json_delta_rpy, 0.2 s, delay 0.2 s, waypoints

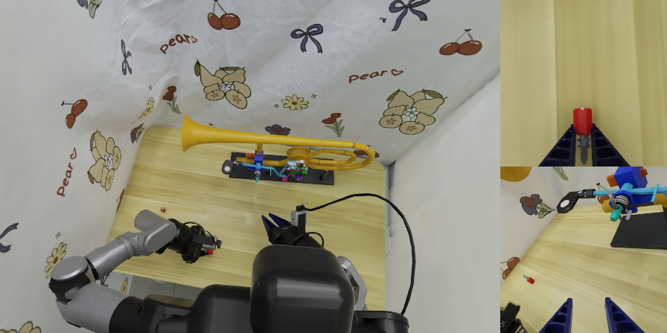R 344 10 202, 70 62 -35, 44 -76 -49, 29. L 252 206 28, -5 -50 -87, -99 10 0, 14. Camera 20 56 1292, 41 2 -91, 7 -100 1

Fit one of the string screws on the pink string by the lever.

{"right": {"position": {"x": -0.7, "y": -0.1, "z": -0.2}}, "left": {"position": {"x": 2.0, "y": 0.1, "z": 12.0}, "rotation": {"roll": -0.2, "pitch": -0.3, "yaw": 0.4}, "grip": 0.00}}
